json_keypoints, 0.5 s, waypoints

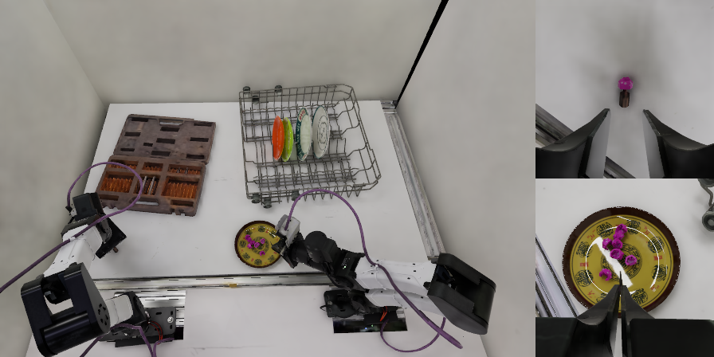R 166 -82 64, 55 73 -41, 80 -60 0, 2. L 222 398 43, 31 31 -90, 69 -73 -1, 35. Camera -166 -9 984, 52 -7 -85, -10 -99 2
{"right": {"points": [99.8, -169.3, 113.3, 156.8, -75.2, 64.2, 174.7, -88.6, 64.2]}, "left": {"points": [184.7, 360.9, 151.4, 240.9, 377.8, 43.1, 203.1, 417.8, 43.7]}}

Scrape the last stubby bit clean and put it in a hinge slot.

{"right": {"points": [99.5, -168.8, 113.5, 157.8, -75.6, 64.5, 173.7, -87.7, 64.5]}, "left": {"points": [185.8, 362.7, 149.9, 244.4, 379.9, 43.0, 206.6, 421.1, 43.5]}}
